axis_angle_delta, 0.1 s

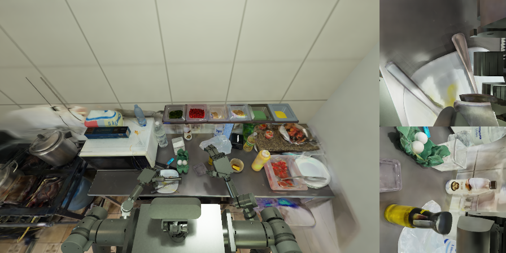R 405 -160 342, 44 45 -78, -90 18 -40, 120, tips -60 -29 152, -99 -165 147, -77 -188 143, -6 -90 63. L 366 240 121, -17 -23 -96, 97 11 -20, 20, tips -57 92 118, -59 122 118, -31 133 119, -11 105 32. Camera -55 -61 1267, 64 3 -77, 2 -100 -3

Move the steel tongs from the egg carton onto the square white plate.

right position: 0.1 0.1 -0.2; rotation: -0.76 0.46 0.46 0.3; gripper: 12.4; thumb: 0.0 0.0 0.0; index: 0.0 0.0 0.0; middle: 0.0 0.0 0.0; ring: 0.0 0.0 0.0
left position: -0.4 1.1 -0.6; rotation: 0.20 -0.94 0.29 1.9; gripper: 1.9; thumb: 0.0 0.0 0.0; index: 0.0 -0.1 0.0; middle: 0.0 0.1 0.0; ring: 0.0 0.0 0.0
